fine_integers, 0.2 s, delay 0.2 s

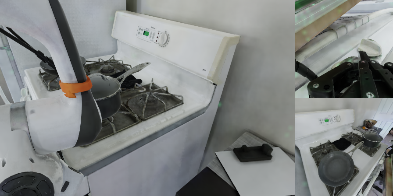R 169 -31 -11, 28 73 -63, 26 57 78, 0. Camera 65 -472 437, 68 51 -52, 62 -78 5
16854,-3123,-1146,5391,26594,12854,0

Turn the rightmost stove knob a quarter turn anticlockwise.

16576,-4609,739,5398,26600,12797,4000
